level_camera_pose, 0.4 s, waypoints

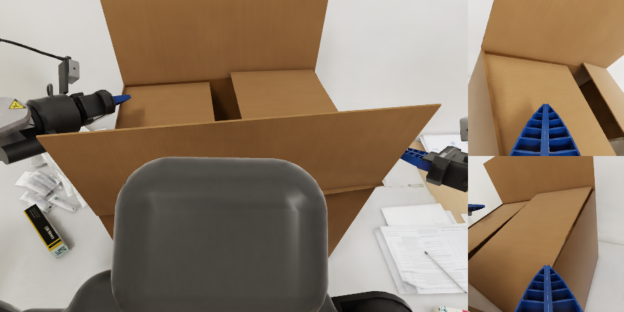R 349 475 446, -68 25 69, 73 33 59, 0. L -273 479 622, 54 33 78, 75 -61 -26, 0. Camera 933, 1 75 67, 100 -1 0
R587619362432525569573533559000 L432620406554533578575439474000

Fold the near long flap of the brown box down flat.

R589615337439514578575542551000 L420616421547523585560421489000
